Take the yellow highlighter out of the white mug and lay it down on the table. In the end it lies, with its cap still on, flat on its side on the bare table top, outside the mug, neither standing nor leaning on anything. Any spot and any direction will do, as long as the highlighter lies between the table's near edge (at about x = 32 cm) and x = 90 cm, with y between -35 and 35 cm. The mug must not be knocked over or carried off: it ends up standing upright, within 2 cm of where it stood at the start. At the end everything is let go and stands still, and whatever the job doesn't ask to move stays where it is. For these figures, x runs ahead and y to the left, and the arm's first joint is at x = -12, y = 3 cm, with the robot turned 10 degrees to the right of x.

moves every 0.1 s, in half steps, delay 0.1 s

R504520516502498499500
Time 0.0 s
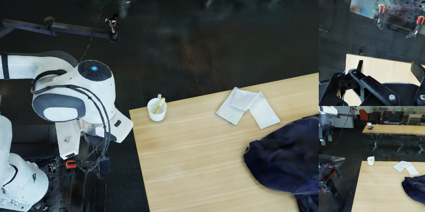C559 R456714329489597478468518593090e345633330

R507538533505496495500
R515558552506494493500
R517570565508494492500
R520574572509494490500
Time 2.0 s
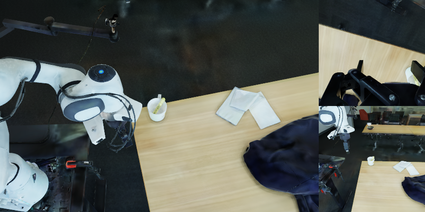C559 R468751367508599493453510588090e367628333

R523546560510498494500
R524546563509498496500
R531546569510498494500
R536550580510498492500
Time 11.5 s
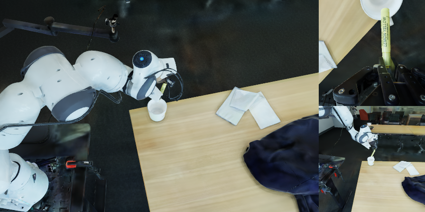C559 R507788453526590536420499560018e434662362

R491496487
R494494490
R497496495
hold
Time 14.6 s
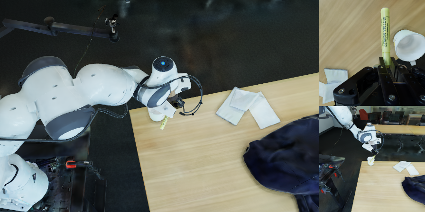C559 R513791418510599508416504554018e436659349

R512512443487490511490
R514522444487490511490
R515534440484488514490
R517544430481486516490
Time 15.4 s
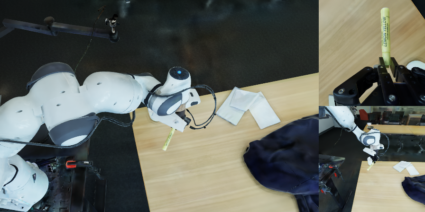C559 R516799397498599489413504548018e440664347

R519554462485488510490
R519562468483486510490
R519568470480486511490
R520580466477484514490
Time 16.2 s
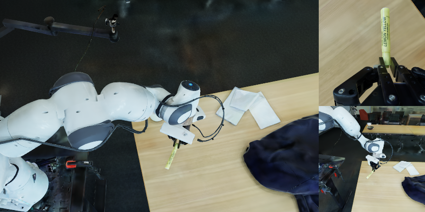C559 R519817383489595470409502542018e448680352

R516574494483486510490
R515568500485488510490
R514556502487488511490
R515548504487488509490
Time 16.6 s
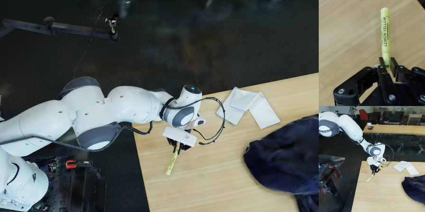C559 R519827381485591462408501539018e450690356

R515540506490488508490
R512530508492490506490
R510526509496490505490
R510522509499492504490
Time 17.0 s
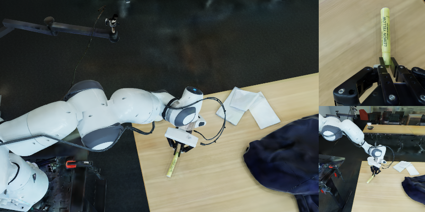C559 R520832381484589458408501538018e450697358

R509522507499492504490
R507520506499492502490
R504520507499492502490
R504520509499492502490
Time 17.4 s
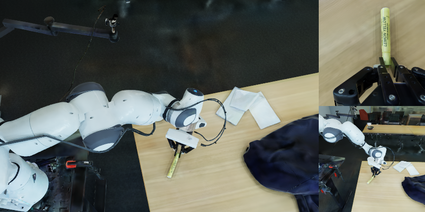C559 R520834381483589458408501538018e451700359

R506514510499492502490
R506512510499492502490
R506508510499492502490
R504506509499492502490
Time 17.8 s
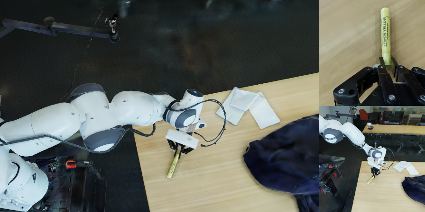C559 R520835381483589458408501538018e451702359

R504504509499492502490
R504504509499492502490
R502504509499494502490
R500504506
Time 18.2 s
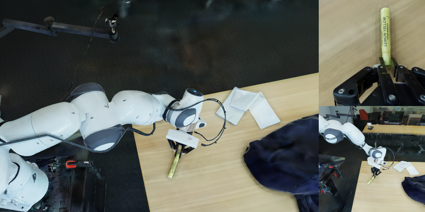C559 R521836381485589457406501535018e450702360

R499502504
hold
hold
hold
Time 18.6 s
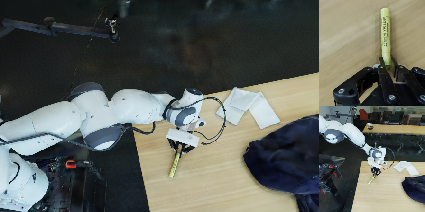C559 R521836382485589456406501534018e450703361

hold
hold
hold
R498498499502500501523
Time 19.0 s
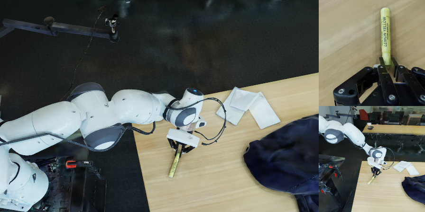C559 R521836382484589457406500535018e450703361

R498496499502500501523
R498488499500500500540
R498480499500500500534
R498450499500500500540
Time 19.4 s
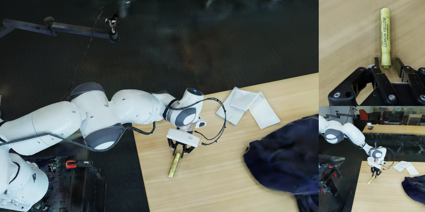C559 R521836382484589457406500535046e450702361

R496422499500500500535
R494394498501500502535
R487378496501500502525
R481390495501500502516
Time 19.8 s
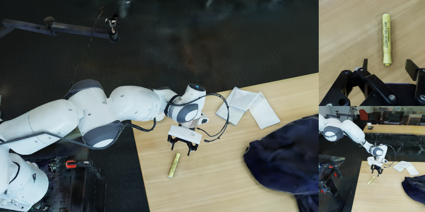C559 R524825383485589457406501535084e449697361

R477408494501500502507
R473444493
R475472493
R477488492
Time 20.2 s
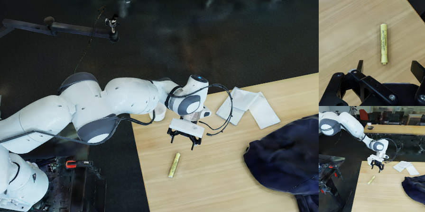C559 R523814383485589457406501535090e448688360

R479496494
R483494495
R485492496
R490492497
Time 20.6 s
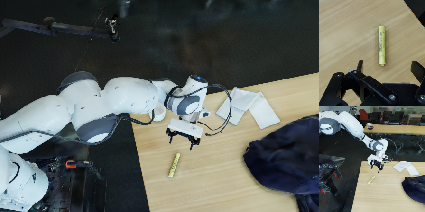C559 R521814382483589457406500535090e448687359

R494492498
R498496499
hold
R504504501
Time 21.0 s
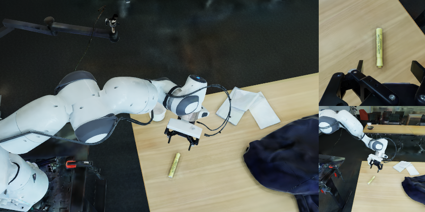C559 R520813382483589457406499535090e448685358

R506506502
R506506502
R506504500
R504504499
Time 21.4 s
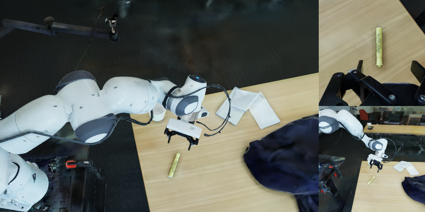C559 R520813382483589458406499535090e448685358

R504504499
R504504499
R504504499
R504504499
R504504499
R504504499
R502504501
R504502501
hold
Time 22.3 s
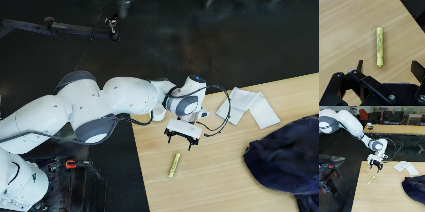C559 R520813382484589458406499535090e448685358

hold
hold
hold
hold
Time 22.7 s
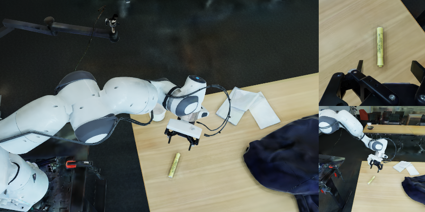C559 R521813382484589458406500535090e448685358

hold
hold
hold
hold
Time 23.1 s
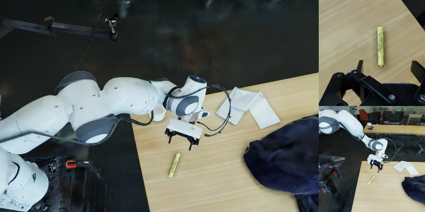C559 R521814382484589458406500535090e448685358

hold
hold
hold
hold
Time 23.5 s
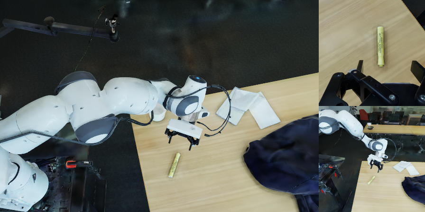C559 R521814382484589458406500535090e448685358

hold
hold
hold
hold
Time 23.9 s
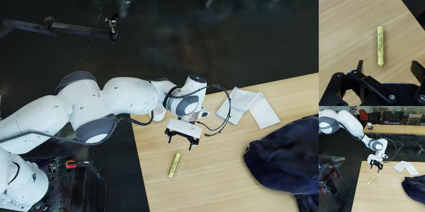C559 R521814382484589458406500535090e448685358

hold
hold
hold
hold
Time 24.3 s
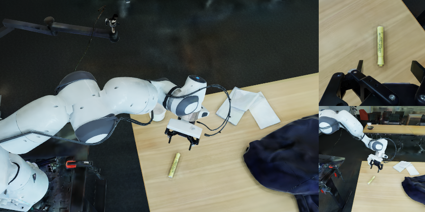C559 R521814382484589458406500535090e448685358

done
